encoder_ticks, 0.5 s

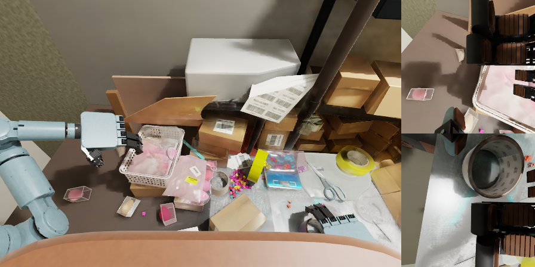R joints 83 -43 7 88 -91 -78 -58, 224 -391 50, -7 -16 -98, -95 33 1, 117, tips -77 -52 121, -112 -183 109, -88 -197 103, -14 -81 61, 5 -92 52. L joints -112 -90 -128 100 -57 -116 -83, 428 298 241, 13 46 -88, 68 -69 -26, 103, tips -78 61 116, -100 176 111, -76 189 107, -12 82 61, 8 92 53. Torso joints 193. Base. Camera 61 2 757, 66 1 -75, 1 -100 -1
2993,1562,2132,3046,1009,1158,1385,117,-77,-52,121,-112,-183,109,-88,-197,103,-14,-81,61,5,-92,52,775,1020,592,3188,1402,731,1103,103,-78,61,116,-100,176,111,-76,189,107,-12,82,61,8,92,53,193,0,0,2048

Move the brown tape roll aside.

3001,1543,2124,3003,1007,1155,1407,76,-73,-60,117,-101,-164,116,-74,-170,114,-14,-82,62,5,-92,53,775,1020,592,3188,1402,731,1103,104,-78,61,116,-99,176,111,-76,189,107,-12,82,61,8,92,53,193,0,0,2048
